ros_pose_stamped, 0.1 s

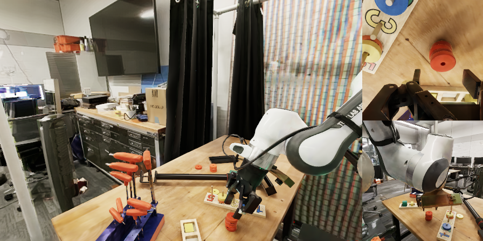R 363 14 64, 24 33 -91, -82 57 -1, 56. Camera 135 456 475, 69 -68 -24, -71 -70 -3
pose: {position: {x: 0.3626, y: 0.0137, z: 0.0639}, orientation: {x: -0.453, y: 0.867, z: 0.092, w: 0.187}}
gripper: {position: 0.0556}

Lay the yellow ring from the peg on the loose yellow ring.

pose: {position: {x: 0.3792, y: -0.0036, z: 0.0945}, orientation: {x: -0.347, y: 0.924, z: 0.077, w: 0.142}}
gripper: {position: 0.0552}
